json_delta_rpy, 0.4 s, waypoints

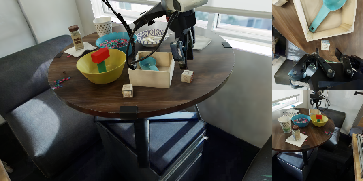R 677 -301 69, 7 -15 -99, 96 28 3, 57. Camera 227 -580 371, 51 61 -61, 71 -70 -11

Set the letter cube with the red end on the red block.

{"arm": {"position": {"x": 2.4, "y": -2.6, "z": -39.1}, "rotation": {"roll": -1.0, "pitch": 1.4, "yaw": -2.0}, "grip": 0.65}}
